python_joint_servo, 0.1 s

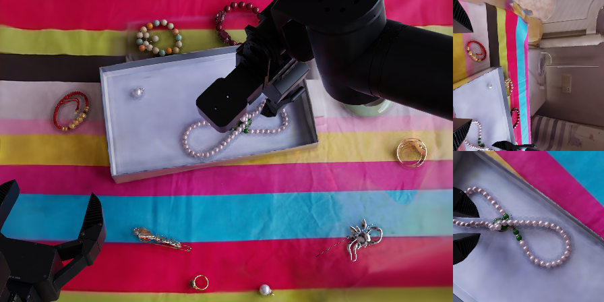R joints -84 -19 107 -73 1 9 64, 518 -43 28, 5 5 -100, 69 72 7, 19. L joints 46 13 5 -147 11 24 -3, 362 215 138, 94 -18 -29, -19 -98 2, 94. Camera 145 7 851, 34 0 -94, -1 -100 -1
right.servo_j([-1.472, -0.338, 1.867, -1.275, 0.011, 0.153, 1.116])
right.gripper.move(0.019)
left.servo_j([0.798, 0.224, 0.093, -2.565, 0.199, 0.412, -0.054])
left.gripper.move(0.094)

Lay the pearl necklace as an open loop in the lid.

right.servo_j([-1.464, -0.329, 1.873, -1.251, 0.018, 0.129, 1.112])
right.gripper.move(0.020)
